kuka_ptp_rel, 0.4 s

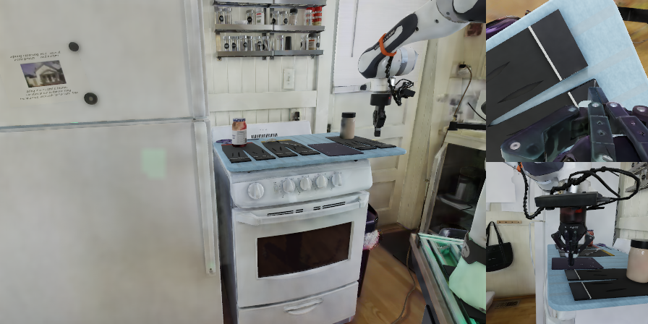R joints -28 2 -40 -115 1 116 -74, 519 214 110, 0 -1 -100, -100 -9 0, 1. Camera -641 331 311, 88 37 -28, 38 -92 -4

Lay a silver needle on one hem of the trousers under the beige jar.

PTP_REL {A1 -3.94, A2 3.31, A3 0.08, A4 -0.87, A5 2.19, A6 3.52, A7 -21.83}
GRIP(0.0)
